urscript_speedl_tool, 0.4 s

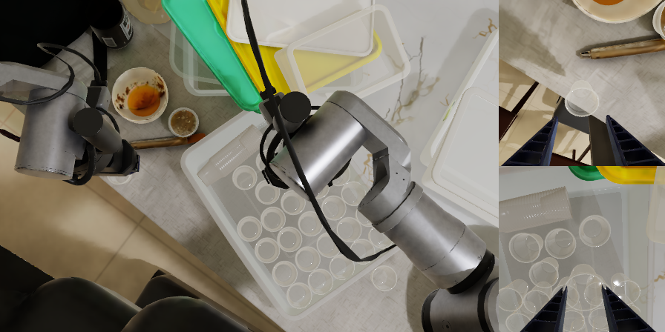R 81 861 142, -7 99 13, 87 0 49, 40. L -237 889 139, 1 100 1, 100 -1 -2, 55. Camera 965, 0 99 16, 100 0 0

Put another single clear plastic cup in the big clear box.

speedl(in_tool([0.002, -0.002, 0.002, 0.00, 0.00, 0.00]), a=5) # right
rq_move(162) # right
speedl(in_tool([0.000, 0.000, 0.002, 0.00, 0.00, 0.00]), a=5) # left
rq_move(118) # left
